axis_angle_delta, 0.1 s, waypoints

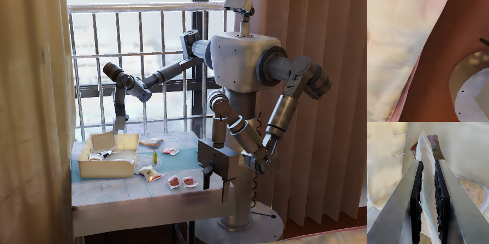R 536 -274 150, -5 -43 -90, 32 85 -42, 7. L 487 422 136, 2 -2 -100, 1 -100 2, 94. Camera 1296 1410 860, -53 -78 -34, -83 56 0

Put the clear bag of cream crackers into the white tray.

right position: -1.5 -2.5 -4.5; rotation: -0.95 0.30 0.10 13.8; gripper: 0.4
left position: 0.0 0.0 0.0; rotation: -0.56 -0.29 -0.78 0.1
